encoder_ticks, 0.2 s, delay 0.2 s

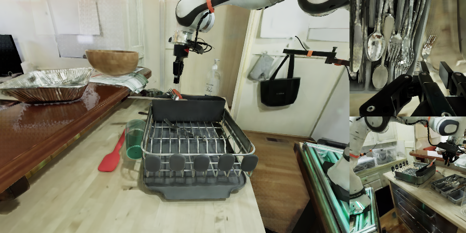R joints -14 37 -2 -73 15 108 -31, 712 -143 187, 2 22 -98, -18 96 21, 24. Camera 387 614 397, 36 -82 -44, -91 -41 3
1890,2469,2021,1215,2216,3275,1693,24

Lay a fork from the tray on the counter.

1867,2633,2041,1427,2228,3212,1681,25
